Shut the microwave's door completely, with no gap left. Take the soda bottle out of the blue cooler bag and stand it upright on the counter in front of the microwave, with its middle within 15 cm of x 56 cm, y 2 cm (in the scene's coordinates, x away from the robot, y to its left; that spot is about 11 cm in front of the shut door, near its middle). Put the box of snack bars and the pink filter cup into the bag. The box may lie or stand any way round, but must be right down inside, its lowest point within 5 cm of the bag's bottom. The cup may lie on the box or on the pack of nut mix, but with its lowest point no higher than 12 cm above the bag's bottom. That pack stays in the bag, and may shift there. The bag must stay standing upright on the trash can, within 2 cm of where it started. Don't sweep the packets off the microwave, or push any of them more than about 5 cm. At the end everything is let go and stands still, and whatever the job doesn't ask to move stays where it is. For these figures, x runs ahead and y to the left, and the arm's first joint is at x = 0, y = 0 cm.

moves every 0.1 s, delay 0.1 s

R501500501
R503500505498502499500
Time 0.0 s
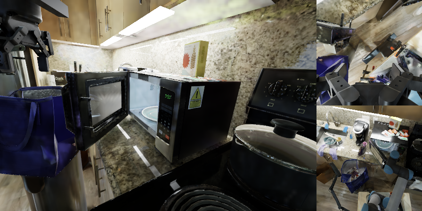C516 R426505326498600498506498400085

R506500510496504497500
R509501516494506496500
R512501522493507494500
R514501529493508492500
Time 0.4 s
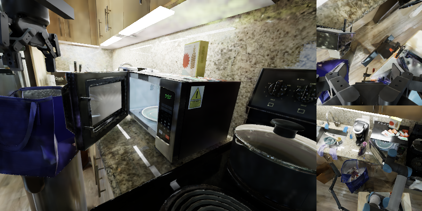C516 R428505330502600493501493400085

R514502537493510490500
R512503543494511488500
R509504549494511487500
R506504554496510485500
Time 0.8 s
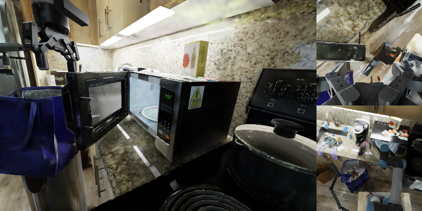C516 R433505344514598484487486402085

R502505558498510484500
R497506559500510484500
R492506558501510484500
R489506555502508485500
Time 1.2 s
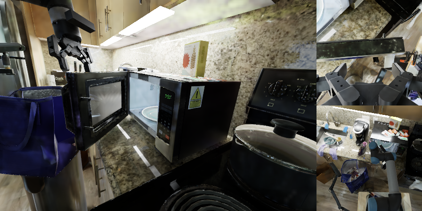C516 R433507365531593479472488405085

R487506549503507487500
R487506541504505489500
R488505532504504492500
R492504520502502495500
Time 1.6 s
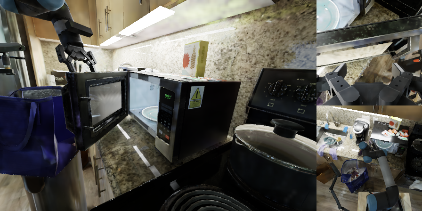C516 R428508384545587480462499408085

R496502509
R499502502
hold
hold
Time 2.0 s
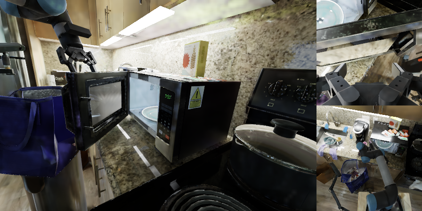C516 R427509386546587481461500408085

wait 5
R505501497500497500465
R511502494500494500465
R515502492500492500466
R515501492500492500481
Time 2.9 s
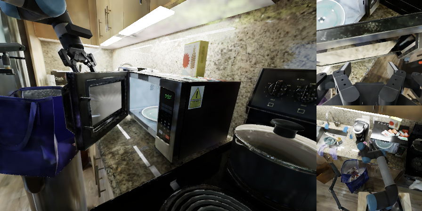C516 R430510384547587483467500406055

R514501492500492500495
R512500494500494500500
R512500494500494500500
R513500494501493500500
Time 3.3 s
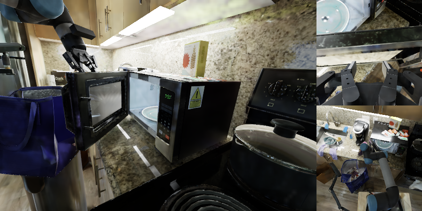C516 R435510382548587487475499403050

R515501492501492500500
R515500492501492500500
R515500492500492500500
R512500494500493500500
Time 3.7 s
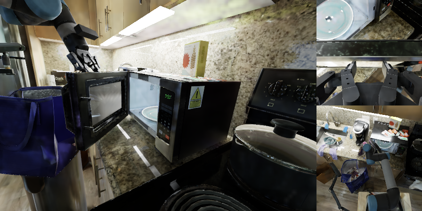C516 R440511380549587492485500401050

R512500495500494500500
R514499495500493500500
R516499494501492500500
R516499494501492500500
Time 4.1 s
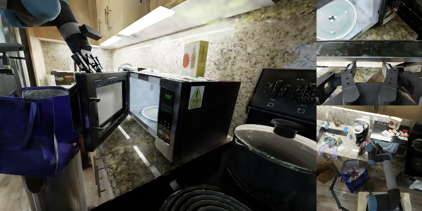C516 R444511379550587496492499400050

R516499495501492500500
R513498496500494499500
R513498497500494499500
R514498497500493500500
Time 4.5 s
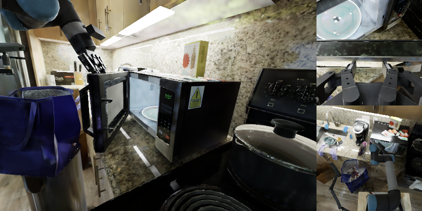C516 R450511377550587501502500400050

R517499497500492500500
R516499497500492500500
R516499497500492499500
R513499498500493500500
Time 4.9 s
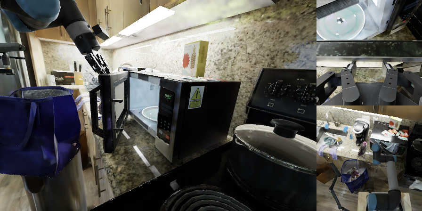C516 R455511377550587505511500401050

R514499498500493500500
R514499499501493500500
R517499500501492500500
R517499500500492500500
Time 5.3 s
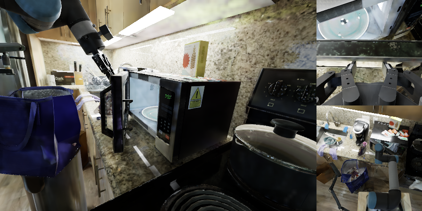C516 R460511376549587510520500402050

R517499500500492500500
R514498500500494499500
R514498502501494499500
R515499502500493500500
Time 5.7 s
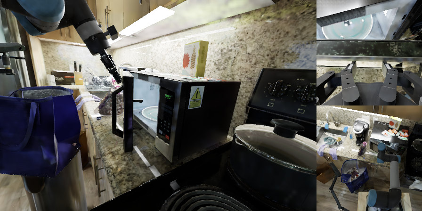C516 R465511377548587514529500404050

R517499503500492500500
R516498503500493500500
R515498503501494499500
R514497502501494500500
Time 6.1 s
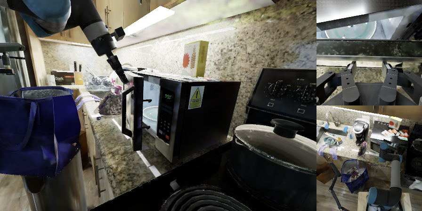C516 R471512378546587518538500407050

R511498501500495499500
R510498501500495500500
R509498502500496499500
R509498502500496500500
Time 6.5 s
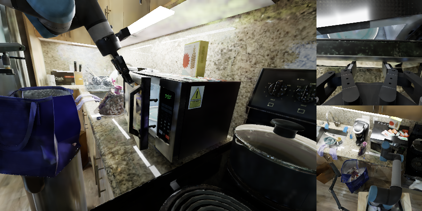C516 R474511378545587521543500410050

R508498502500497500500
R508498502501497500500
R508498502501497499500
R507498502500497499500
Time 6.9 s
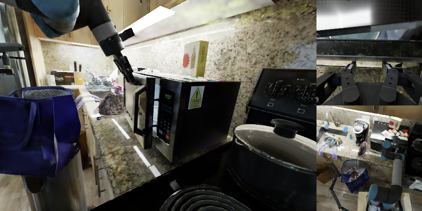C516 R477511379544587523547500412050

R507498502
R506498502500498500500
R506498501
R505498501501498500500
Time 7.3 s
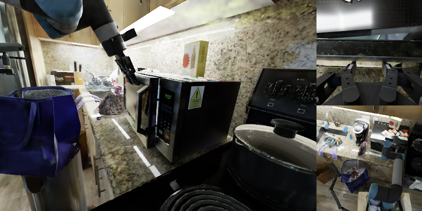C516 R478511380543587524550500413050

R505498501501498499500
R505498501
R505498500500498499500
R505499500
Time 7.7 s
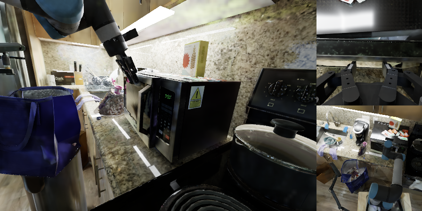C516 R479511380543587526551500414050

R505498500
R505498501500499500500
R504498501
R504498501500498500500
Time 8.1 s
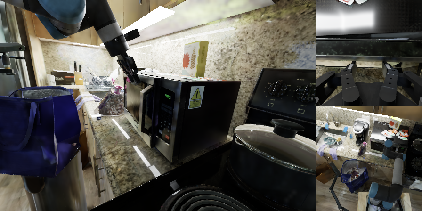C516 R480511380542587526552500415050

R504498501
R505498501501498500500
R504498500
R503498500
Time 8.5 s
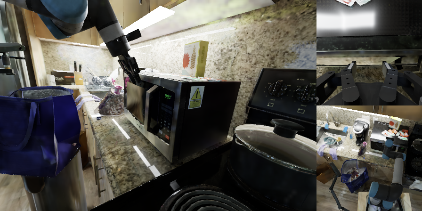C516 R481511381541587527554501416050

R501498500
R501498500
R501498500
R501498500
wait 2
R497499502
R486500509500501502500
R470502518501502504500
R452505526502504506500
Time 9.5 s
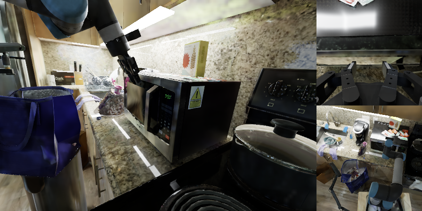C516 R479511383540587527554501416050

R437506531502505508500
R423508534501506510500
R412509533500507511500
R403509530500508510500
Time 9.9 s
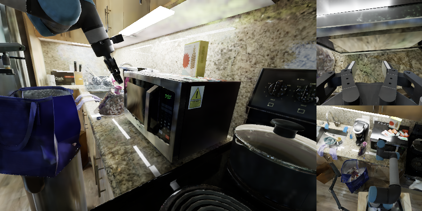C516 R456514394533591527548508413050

R397509524499509510500
R394509516498509510500
R394509508497509509500
R397508500496509507500
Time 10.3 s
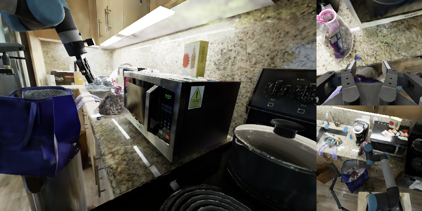C516 R418517402524595522537513408050

R402507494496509506500
R410506488496509504500
R420506484496508503500
R432505482496507502500
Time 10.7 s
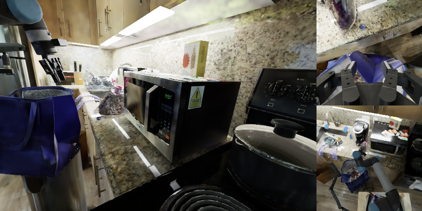C516 R380519399519597515524510403050

R445504482497506502500
R460503485498504501500
R476503489498503500500
R490502494
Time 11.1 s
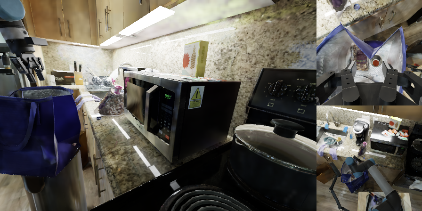C516 R365520395518598511518508402050

R497502497
hold
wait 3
R499508501
R500528505
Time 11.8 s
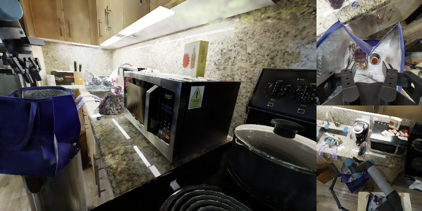C516 R363520394519598510517507402050

R500554508
R500577508
R498589503500502500500
R497591496
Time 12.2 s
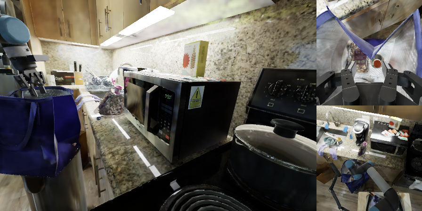C516 R363540396519598510517507402050

R496583489
R496567486
R497543489499501500500
R499520494
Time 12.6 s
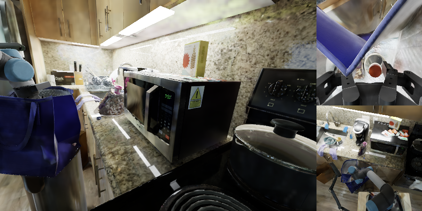C516 R362570393519598510516507401050

R500505498
hold
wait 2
R498507498
R494517495
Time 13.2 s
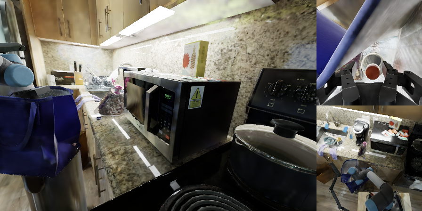C516 R362571392519598509515506401050

R492521494
R495514495
R498505498
hold
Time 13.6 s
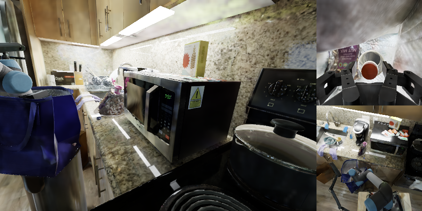C516 R360576390519598509515506401050

hold
hold
R500500500500500500460
R500500500500500500460
R500500500500500500460
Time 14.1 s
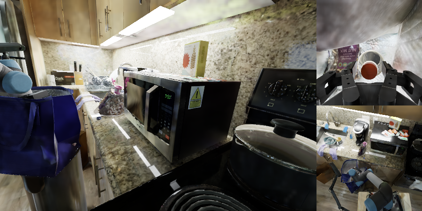C516 R360576390519598509515506401034

R500500500500500500466
R500500500500500500472
R500500500500500500472
R500500500500500500472
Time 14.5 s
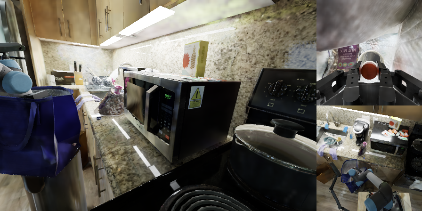C516 R360577390519598509515506401028

hold
R500496503
R501485510
R502469520
R503450528
R503433533502500500490
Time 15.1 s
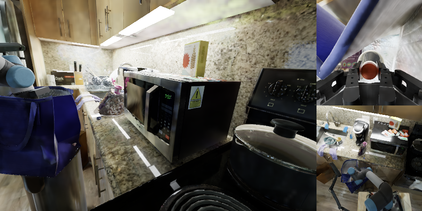C516 R360570395519598508515506401028

R503418533
R502405529502499501490
R501396521
R500390512
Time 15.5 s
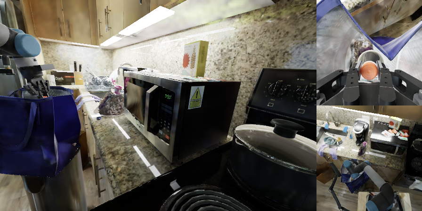C516 R361541405518598509515507401028

R499389501502500501490
R497391491
R496399483
R496411478502499500490
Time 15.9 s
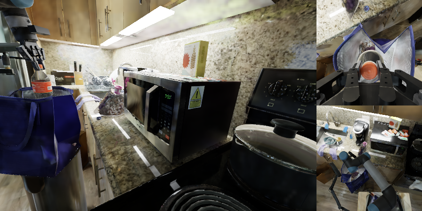C516 R360502405517598510516508402028

R496426476
R496443478
R498464485
R499483493
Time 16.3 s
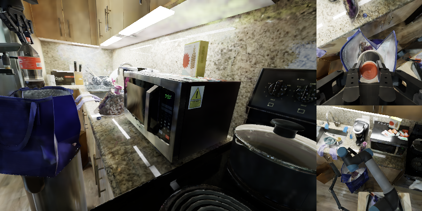C516 R359478398517598512516509402028

R499493497
R500496499
R500496499
R500496499
R500496499
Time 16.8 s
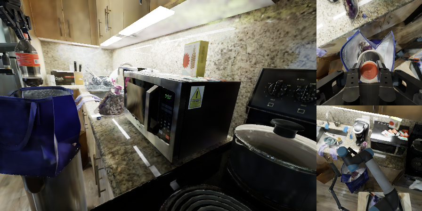C516 R359475397517598512516509402028

R500497499
hold
hold
hold
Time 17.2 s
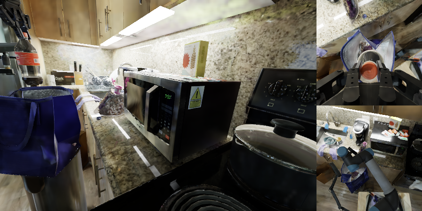C516 R359475397517598512516510402028

hold
R505502502
R520509505500499501490
R541519509
R564530510499498501490
R582538508498497500490
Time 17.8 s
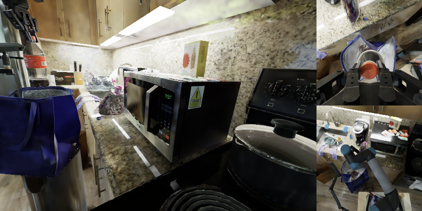C516 R372480399516598513518510402028

R597544502498497500490
R607549493499497500490
R612553482499497500490
R611554470499496499490
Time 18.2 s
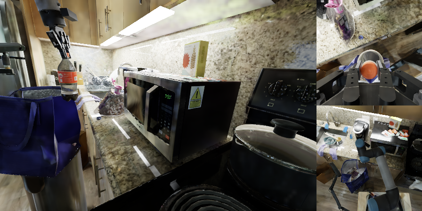C516 R404494399516598512521508403028

R605552461499496499490
R594549455499496499490
R581544452499497499490
R565538455499497498490
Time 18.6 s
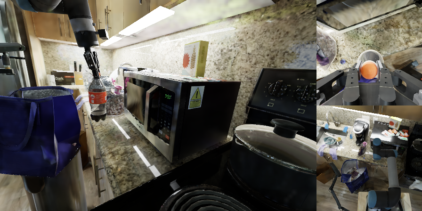C516 R445514383517598512527507404028

R547530463
R528519476
R511509489
R502504497
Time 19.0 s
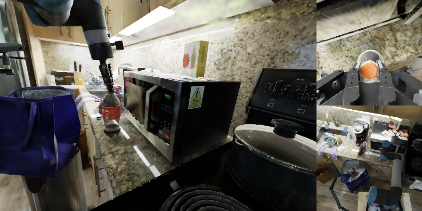C516 R458521373518598512528506404028

R499503500
R499503500
R499502500
R499502500
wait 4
R500502500
R500503500
R500504500
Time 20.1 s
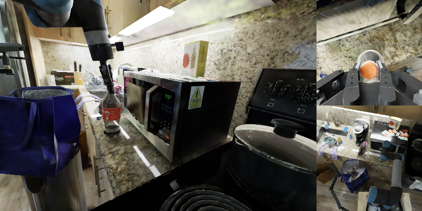C516 R458522373518598512528506404028

R500504500
R500504500
R501504500
R501504500
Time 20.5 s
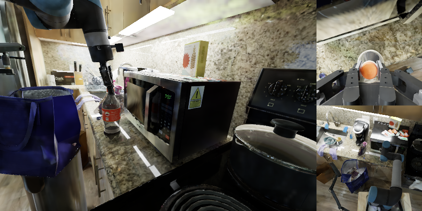C516 R458523373518598512528506404028

R500504500
R500504500
R500504500
R501504500
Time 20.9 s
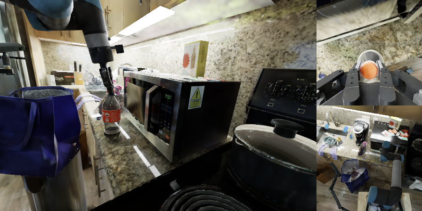C516 R458524373518598512528506404028

R501504500
R501504500
R500503500
R500502499
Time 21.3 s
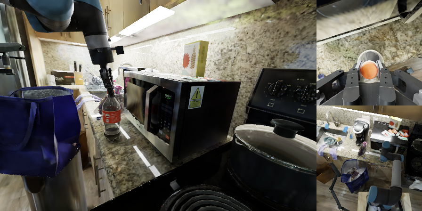C516 R458525373518598512528506404028

hold
hold
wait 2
R500500500500499500540
R500500500500499500540
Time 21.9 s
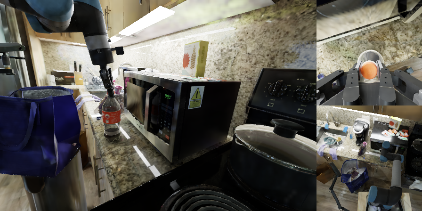C516 R458525373518598512528506404028

R500500500500500500540
R500500500500500500540
R500500500500500500537
R500500500500500500526
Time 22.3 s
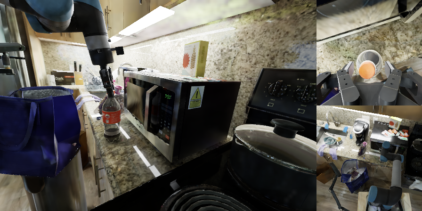C516 R458525373518598512529506404065

R500500500500500500514
hold
hold
hold
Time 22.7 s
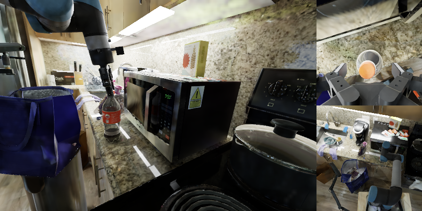C516 R458525373518598512529506404085

R502499500501499501500
R506495500503496503500
R512489500506491505500
R519482499510487507500
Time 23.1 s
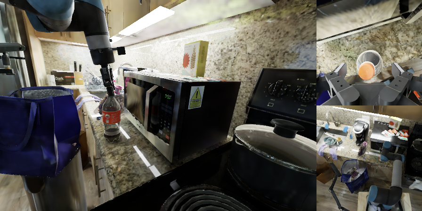C516 R460524373514598516533510406085

R525475498514484507500
R529467497517482506500
R531461496519482503500
R533458493520483501500
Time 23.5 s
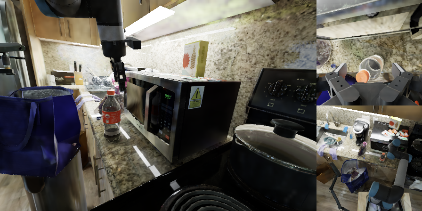C516 R470513372500593536550531419085

R532458491520485498500
R529460491518488497500
R523467492515491496500
R516478494510495497500
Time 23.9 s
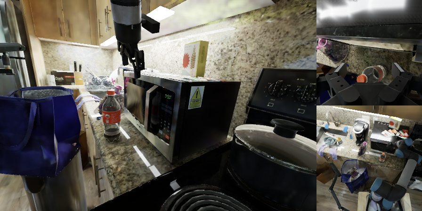C516 R479500369495583555562545436085

R508489497504498498500
R502496500
hold
hold
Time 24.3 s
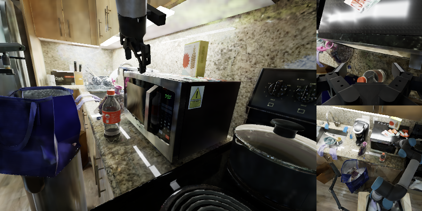C516 R482497368495580559565548440085

hold
R504497502501498499500
R513492506503496498500
R528486513506492495500
R542480519510488492500
